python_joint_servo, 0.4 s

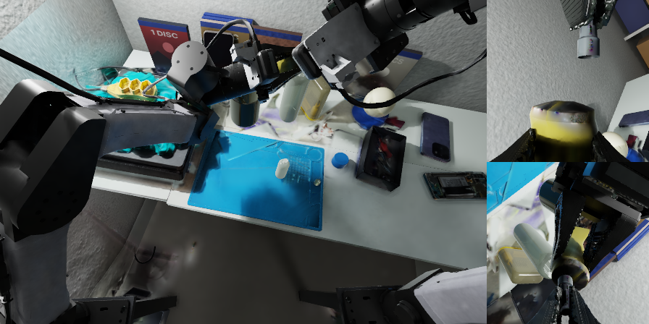R joints 23 96 117 -76 -6 -110, 352 -133 321, 47 33 -82, 56 61 56, 7. L joints -35 128 82 67 44 20, 402 -120 264, 13 -96 26, -79 -26 -55, 30. Camera 48 -1 549, 47 -3 -88, -4 -100 2
right.servo_j([0.405, 1.677, 2.034, -1.327, -0.112, -1.927])
right.gripper.move(0.007)
left.servo_j([-0.618, 2.237, 1.439, 1.167, 0.774, 0.348])
left.gripper.move(0.030)

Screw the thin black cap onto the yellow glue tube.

right.servo_j([0.393, 1.681, 2.033, -1.296, -0.127, -1.948])
right.gripper.move(0.000)
left.gripper.move(0.000)
